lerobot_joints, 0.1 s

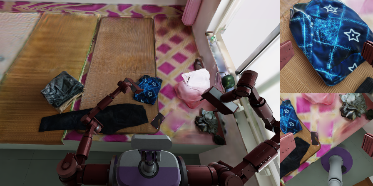R joints 38 38 31 -107 106 123 102, 376 -373 526, 26 -1 -97, -65 -74 -17, 92. L joints 7 88 -30 -55 -58 58 7, 733 45 146, 40 -50 -77, -77 -64 1, 92. Camera -2 55 1310, 50 -1 -87, 1 -100 2
{"right_j1.pos": 38.1, "right_j2.pos": 37.9, "right_j3.pos": 31.3, "right_j4.pos": -106.5, "right_j5.pos": 105.6, "right_j6.pos": 123.4, "right_j7.pos": 102.4, "right_grip.pos": 100, "left_j1.pos": 7.0, "left_j2.pos": 88.2, "left_j3.pos": -29.9, "left_j4.pos": -55.4, "left_j5.pos": -58.4, "left_j6.pos": 58.1, "left_j7.pos": 6.5, "left_grip.pos": 100}

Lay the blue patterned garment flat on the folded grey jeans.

{"right_j1.pos": 38.1, "right_j2.pos": 37.9, "right_j3.pos": 31.3, "right_j4.pos": -106.5, "right_j5.pos": 105.6, "right_j6.pos": 123.4, "right_j7.pos": 102.4, "right_grip.pos": 100, "left_j1.pos": 6.9, "left_j2.pos": 88.5, "left_j3.pos": -29.2, "left_j4.pos": -55.1, "left_j5.pos": -58.1, "left_j6.pos": 58.0, "left_j7.pos": 6.5, "left_grip.pos": 56}
